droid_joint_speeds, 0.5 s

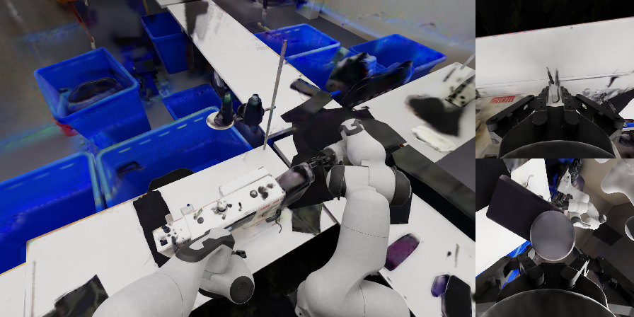R joints -38 56 -19 -75 61 45 46, 459 -529 213, 0 100 1, -51 -1 86, 84. L joints 12 12 -55 -152 94 156 10, 301 -33 74, 43 -5 -90, 10 99 0, 25. Camera 149 0 1004, 52 -27 -81, -46 -89 0

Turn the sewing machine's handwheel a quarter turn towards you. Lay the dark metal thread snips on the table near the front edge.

[-0.05, -0.07, 0.06, -0.06, -0.06, 0.01, -0.77, 0.48, 0.05, -0.29, -0.08, -0.20, -0.67, -0.09, -0.33, 1.00]
